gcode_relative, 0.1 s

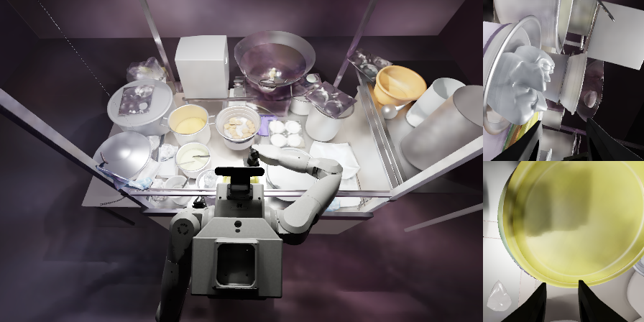R 465 -37 243, -12 17 -98, -16 97 19, 28. L 277 271 210, 99 0 -15, 15 17 97, 38. Camera -197 -31 1553, 49 3 -87, 2 -100 -2

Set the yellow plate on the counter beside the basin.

T1 G91 G1 X1.4 Y-12.6 Z-4.3 A0.4 B-0.3 C0.3 S27.5
T2 G91 G1 X0.0 Y0.0 Z0.0 A0.0 B0.0 C0.0 S38.2
